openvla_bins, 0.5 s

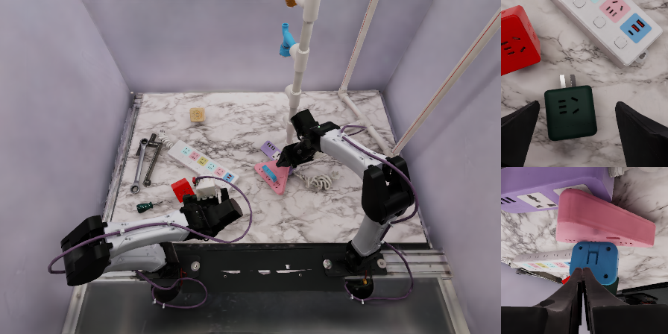R 111 -12 985, -29 32 90, 35 91 -20, 0. L -141 124 937, -16 -43 89, 98 -18 9, 83. Camera 952, 0 -50 -87

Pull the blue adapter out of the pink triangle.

128 129 132 128 129 129 0 161 97 121 116 154 176 255
